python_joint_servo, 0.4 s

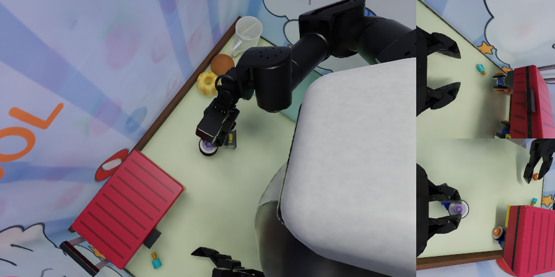R joints -36 -44 63 -141 6 74 60, 281 -36 129, -2 42 -91, 100 9 2, 25. L joints 69 30 -19 -129 20 -10 60, 105 311 57, 64 47 -61, 45 -87 -20, 61. Camera 200 85 871, 12 -17 -98, -82 -58 0
right.servo_j([-0.633, -0.766, 1.107, -2.463, 0.103, 1.285, 1.052])
right.gripper.move(0.025)
left.servo_j([1.209, 0.522, -0.333, -2.253, 0.350, -0.167, 1.050])
left.gripper.move(0.061)

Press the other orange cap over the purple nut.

right.servo_j([-0.446, -0.771, 0.921, -2.497, 0.050, 1.298, 0.978])
left.servo_j([1.319, 0.537, -0.258, -2.161, 0.478, -0.431, 0.928])
left.gripper.move(0.060)
